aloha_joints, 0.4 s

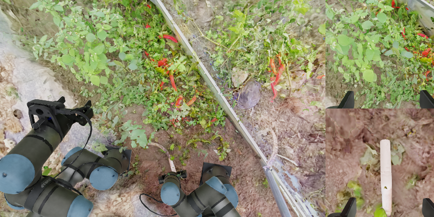R joints 141 -115 150 -116 -86 -154, 7 -43 78, -18 -8 -98, -41 91 0, 88. L joints 72 -127 111 -101 -80 -17, 372 357 451, 49 1 -87, 2 -100 0, 87. Camera 461 53 1092, -11 2 -99, 16 -99 -3
[1.254, -2.212, 1.946, -1.771, -1.402, -0.302, 1.00, 2.453, -2.004, 2.618, -2.021, -1.509, -2.691, 1.00]

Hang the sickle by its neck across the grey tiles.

[1.254, -2.212, 1.946, -1.771, -1.402, -0.302, 1.00, 2.472, -1.952, 2.674, -2.149, -1.513, -2.680, 0.65]
